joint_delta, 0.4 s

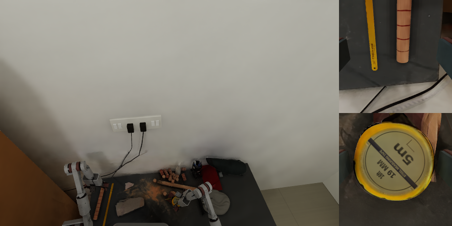R joints 114 -82 -109 -110 29 112 -25, 360 -144 33, 18 27 -95, 83 -55 0, 78. L joints 53 88 81 106 6 -143 13, 399 351 113, 0 0 -100, -1 100 0, 78. Camera -46 -63 1275, 70 -2 -72, 0 -100 2

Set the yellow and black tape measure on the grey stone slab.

R500500495503495501500481 L501502502500500501500501
